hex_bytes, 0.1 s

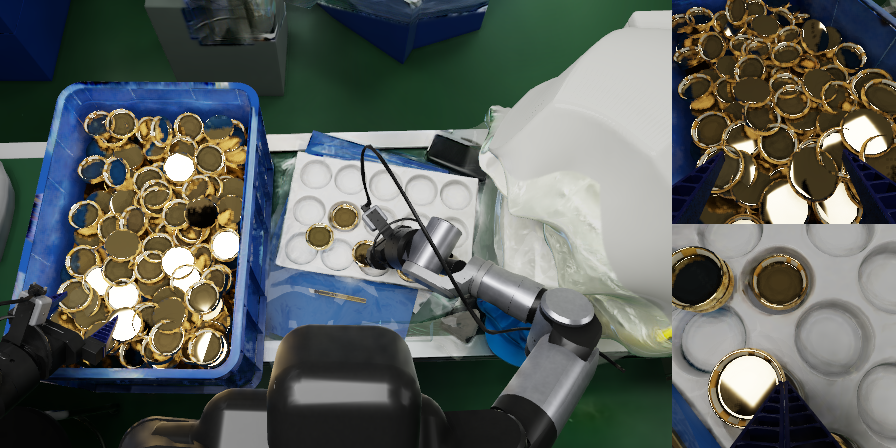R 88 1248 435, -33 85 41, 77 0 64, 3. L -435 962 222, 32 60 73, 92 0 -40, 103. Camera 1304, -1 93 36, 100 1 0

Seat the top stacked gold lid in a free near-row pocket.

7F080C7F58088117F4FFF800800800800800800000
